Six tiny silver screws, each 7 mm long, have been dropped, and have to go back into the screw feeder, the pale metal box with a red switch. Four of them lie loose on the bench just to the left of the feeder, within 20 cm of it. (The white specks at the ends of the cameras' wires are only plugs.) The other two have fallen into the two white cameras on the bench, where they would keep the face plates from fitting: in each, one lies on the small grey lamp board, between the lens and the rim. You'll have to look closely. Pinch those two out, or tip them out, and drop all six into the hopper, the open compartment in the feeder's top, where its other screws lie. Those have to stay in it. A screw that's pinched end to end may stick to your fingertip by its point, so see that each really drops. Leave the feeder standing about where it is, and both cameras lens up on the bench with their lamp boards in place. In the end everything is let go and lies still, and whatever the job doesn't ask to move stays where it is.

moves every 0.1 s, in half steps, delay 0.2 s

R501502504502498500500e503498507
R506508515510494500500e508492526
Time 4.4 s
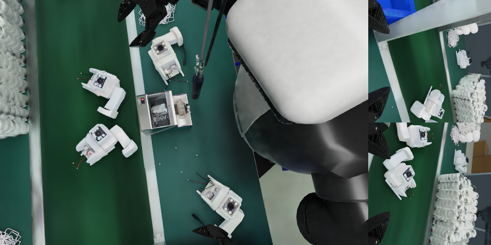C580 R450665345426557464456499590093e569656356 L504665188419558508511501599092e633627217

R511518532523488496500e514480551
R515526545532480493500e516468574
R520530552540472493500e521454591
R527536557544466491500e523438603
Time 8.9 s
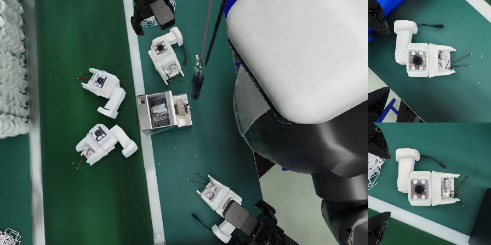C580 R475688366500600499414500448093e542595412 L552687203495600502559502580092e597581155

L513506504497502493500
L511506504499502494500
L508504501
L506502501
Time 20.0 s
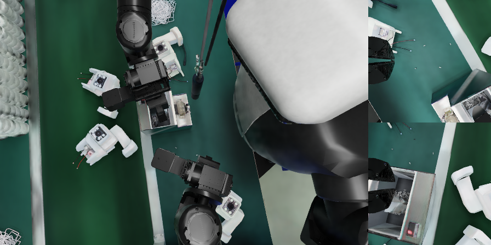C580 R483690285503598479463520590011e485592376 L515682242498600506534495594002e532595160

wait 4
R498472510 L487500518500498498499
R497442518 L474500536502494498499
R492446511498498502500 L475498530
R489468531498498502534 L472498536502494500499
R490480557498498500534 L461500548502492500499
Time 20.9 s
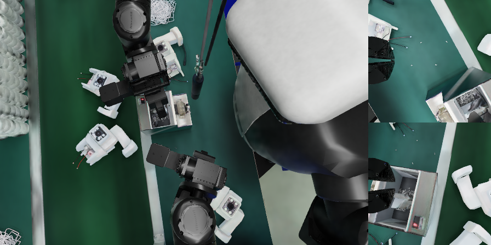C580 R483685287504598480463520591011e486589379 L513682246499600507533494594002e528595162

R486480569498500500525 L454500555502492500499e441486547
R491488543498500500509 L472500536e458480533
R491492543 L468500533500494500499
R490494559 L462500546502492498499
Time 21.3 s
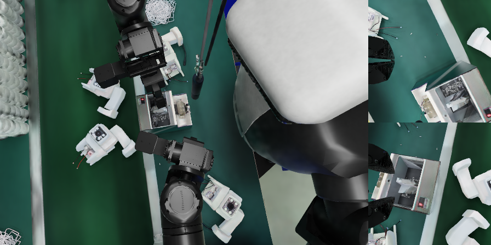C580 R481679297504598478461521590044e494586388 L505681256498600509528492596002e518595170

R484494570500500502500 L453498559502492498499
R488496547 L469500541502494498499
R490488547 L469500541502494500499
R490480559498498500500 L461500550502490498499
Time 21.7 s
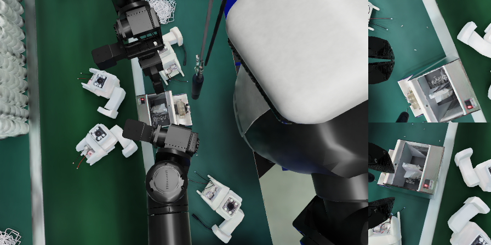C580 R479678309504598478460521589045e501585396 L498681265498599510523491597002e511594178

R483476566 L455498559502490498499
R487482542 L469500539502494500499
R489476541 L471508538502494500499
R493466552498498500500 L466516545502492498499
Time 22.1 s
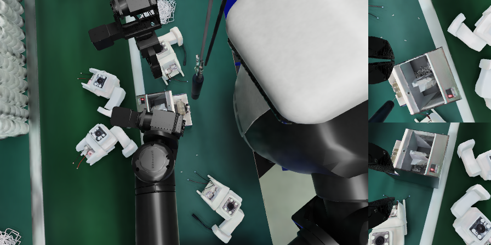C580 R477675320504597478460522589045e509584401 L490681274498599511517489598002e505595186

R487462555 L465518549502492498499
R487470538 L474514536502494498499
R491476529 L486514520
R493478527 L494516509
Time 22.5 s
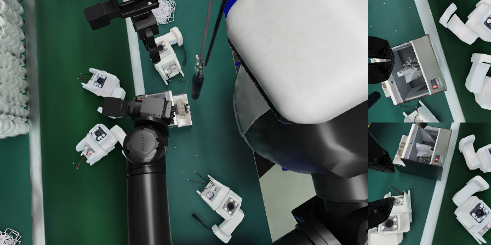C580 R477670330504597478459522588045e514584405 L484684282497599512513488598002e502597193

R494482525498500500500 L499518504500498500499
R495484519 L502516502
R495486515 L502514502
R496488511 L500510502e504520501
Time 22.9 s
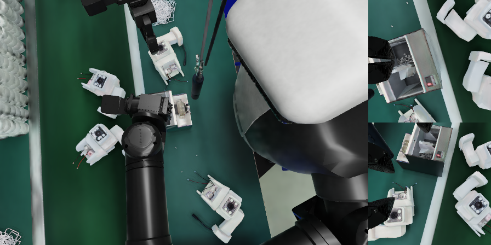C580 R475665336505597477459523588045e518584406 L482687285497599513511487599002e501599196

R496492510 L498508502e504520501
R497492508 L500506502
R499492508 L498506500
R498492510500498502500 L500506502
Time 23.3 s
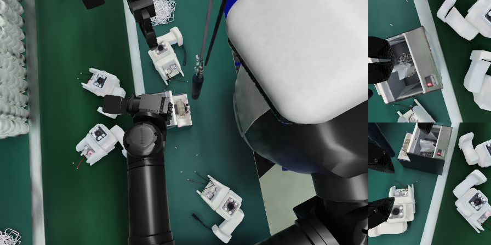C580 R475664338505597477459523588045e519584407 L482689286497599513511487599002e501602197

R498492510 L500508502
R497494504 L500506500
hold
hold
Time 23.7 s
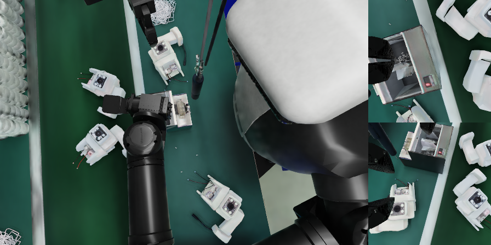C580 R475663340504597477458523588045e520584407 L482689286497599513511487599002e501602197

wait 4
L500500500500498500514
L500500500500498500511
L500500500500500500508
hold
hold
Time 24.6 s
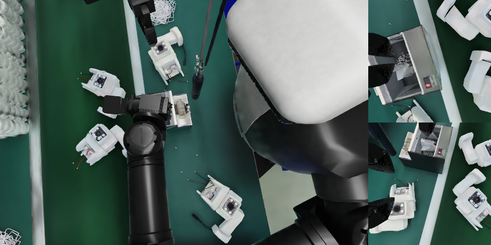C580 R475662340504597476458523588045e520583407 L482690286497599513511487599011e501603197

hold
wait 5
L506476491
L513454482498498500500
L530462469498494500500
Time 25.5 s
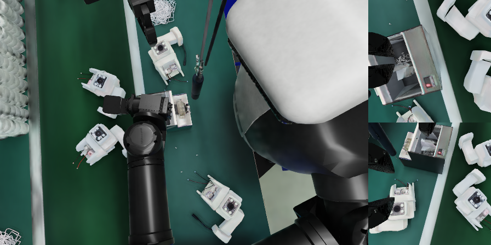C580 R475662340504597476458523588045e520583407 L483689285498599513511487599012e501602196

L546482457498492500500
L557494449496492497500
L538500468
L538510470498496498500
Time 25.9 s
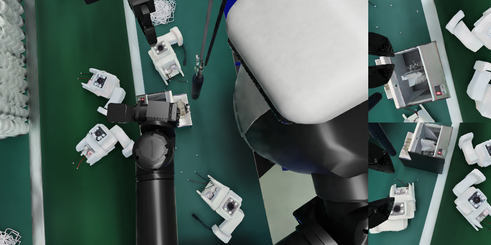C580 R475662340504597476458523588045e520583407 L487683279497599511507489599012e504600190

L546516459496494499500e520492469
L559522451494494497500e523490463
L540514466
L535528472496494497500
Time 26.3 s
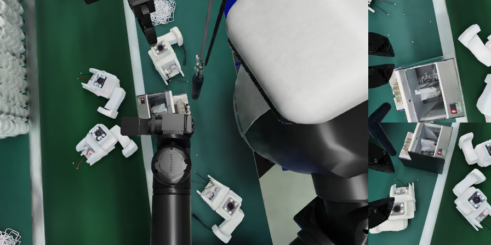C580 R475662340504597476458523588045e520583407 L497685270498600508501492600012e509600182

L536542468496492499500
L547554463496492497500
L537538476499496496500e508500489
L534540477497496495500e503500496
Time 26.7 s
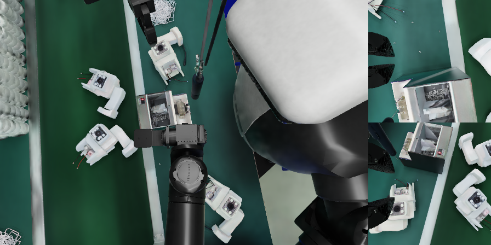C580 R475662340504597476458523588045e520583407 L504692263497600505497494600012e512601178

L527550470494494499500
L540560468494492497500
L532544477497494495500
L529544485499496496500
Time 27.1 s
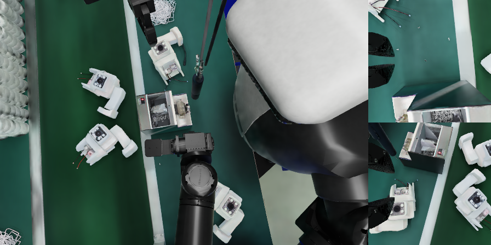C580 R475662340504597476458523588045e520583407 L509701258498600503492497600012e514604176

L519550485498494500500
L523552482496494497500
L518542487496496497500
L514532492498496498500
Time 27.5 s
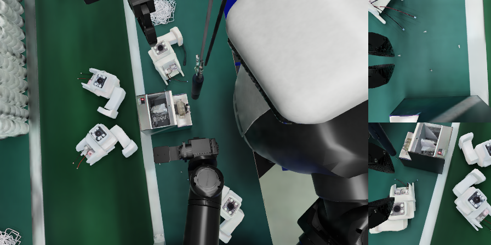C580 R475662340504597476458523588045e520583407 L514710254499600501488499599012e517609176

L509526497
L504522499
L504520499
L504516501
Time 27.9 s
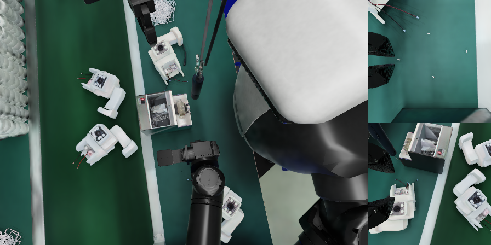C580 R475662340504597476458523588045e520583407 L516717252500600500486500599012e518612176

L504514501
L504512501
L504512501
L504512501
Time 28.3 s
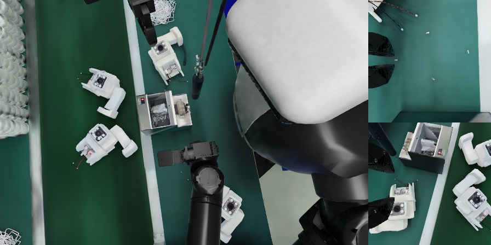C580 R475662340504597476458523588045e520583407 L516719252500600500486500599012e518613177

L504510503
L504506503
L504502503
hold
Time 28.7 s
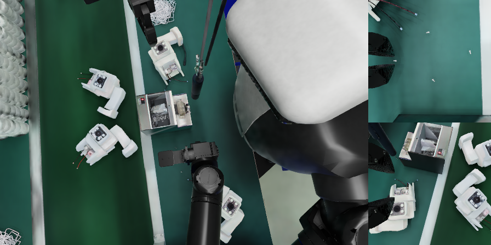C580 R475662340504597476458523588045e520583407 L516721252500600500486500599012e518614177

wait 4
L500506502
L500510502
L498512498
L498510498
L500510498
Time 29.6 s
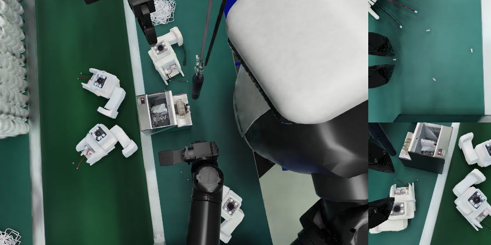C580 R475662340504597476458523588045e520583407 L516723253500600500486500599012e518615178

L500510500
L500510500
L498506498498500500489
L498504498498500500489
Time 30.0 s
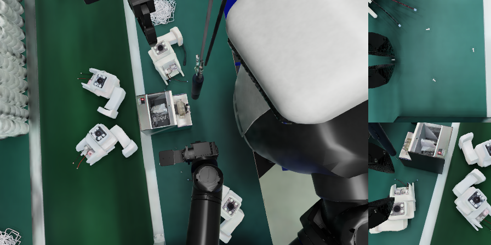C580 R475662340504597476458523588045e520583407 L516725253500600500486500599012e518616179

L498502498500500500494
hold
hold
hold
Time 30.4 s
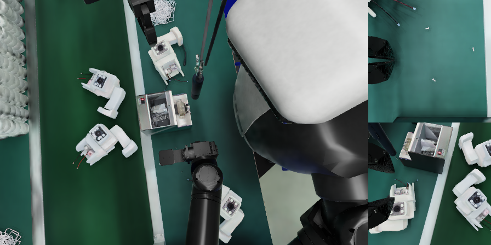C580 R475662340504597476458523588045e520583407 L516725253500600500487500599002e517615179

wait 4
L500480498
L498458498
L487426506502504502499
L477406514506508503499
L465402528508510503499
L453404535505508505499
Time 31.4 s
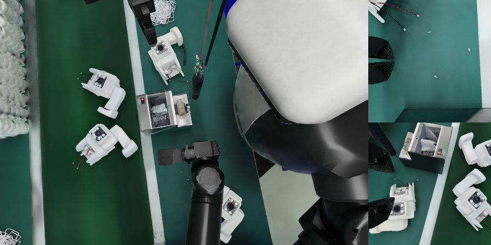C580 R475662340504597476458523588045e520583407 L516715253500600501489499599002e517611177

L446406542507510505499
L446408545507512505499
L435418550505510505499
L427430557507510505499
